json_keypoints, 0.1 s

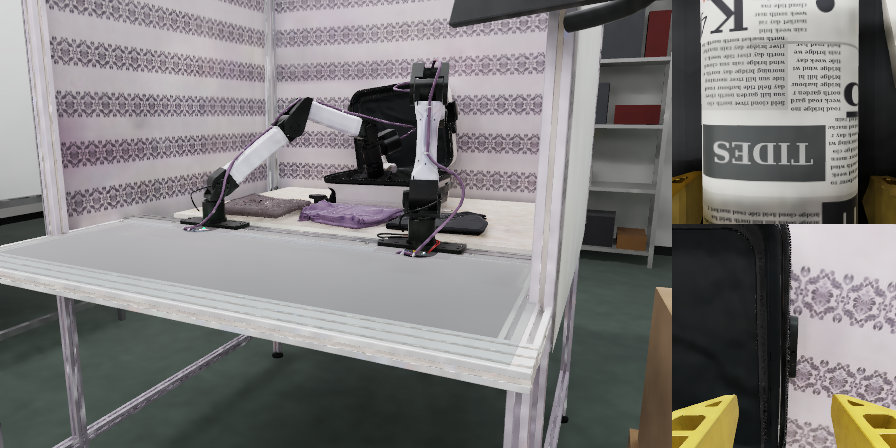R 589 -179 310, 99 11 5, 10 -98 16, 45. L 471 -6 36, 43 1 -90, -9 -99 -5, 74. Camera -1213 -687 312, 88 44 -20, 45 -89 0
{"right": {"points": [469.8, -192.8, 304.4, 585.6, -147.5, 305.1, 592.2, -211.0, 315.8]}, "left": {"points": [419.7, -6.9, 144.9, 466.6, -53.1, 34.1, 475.3, 40.7, 38.8]}}

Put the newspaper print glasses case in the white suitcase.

{"right": {"points": [488.1, -191.9, 306.6, 603.7, -146.3, 308.0, 610.6, -209.7, 318.5]}, "left": {"points": [405.4, -2.3, 186.8, 456.5, -49.2, 78.1, 464.2, 44.5, 82.0]}}
